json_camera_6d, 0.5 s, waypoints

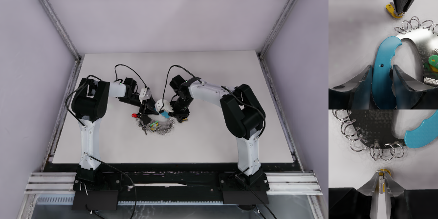R 69 44 914, -38 59 71, -24 -80 55, 3. L -38 1 958, 96 27 7, -20 83 -52, 28. Camera 853, -3 -49 -87
{"right": {"position": [0.069, 0.044, 0.914], "rotation": [-0.896, -0.038, -0.442, -0.235, -0.803, 0.547], "gripper": 0.003}, "left": {"position": [-0.038, 0.001, 0.958], "rotation": [0.202, -0.487, -0.850, -0.196, 0.830, -0.522], "gripper": 0.028}}

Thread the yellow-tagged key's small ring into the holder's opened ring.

{"right": {"position": [0.064, 0.048, 0.901], "rotation": [-0.888, -0.053, -0.456, -0.261, -0.759, 0.596], "gripper": 0.000}, "left": {"position": [-0.050, -0.001, 0.970], "rotation": [0.275, -0.457, -0.846, -0.159, 0.846, -0.509], "gripper": 0.000}}
